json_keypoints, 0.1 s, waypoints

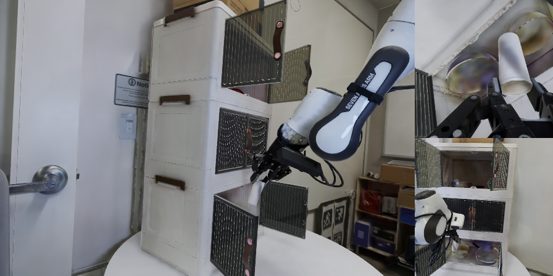R 666 -1 291, 58 6 -81, 34 89 30, 36. Camera 154 571 440, 82 -57 -2, -57 -82 6
{"arm": {"points": [597.2, -7.5, 388.9, 657.1, -25.6, 282.7, 675.8, 24.3, 299.5]}}

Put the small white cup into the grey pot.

{"arm": {"points": [625.3, 4.3, 337.0, 694.9, 7.3, 238.8, 701.1, 25.3, 245.8]}}
